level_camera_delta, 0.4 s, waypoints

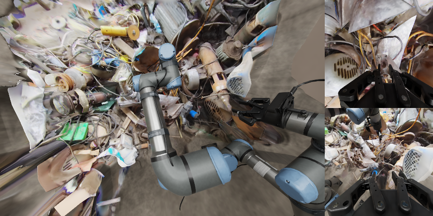R 404 476 53, -37 86 35, 68 0 73, 50. L 116 744 318, 18 98 10, -89 12 44, 27. Camera 923, 9 99 9, 100 -9 0

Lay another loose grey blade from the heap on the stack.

R500500500500500500501 L481484459500500500473
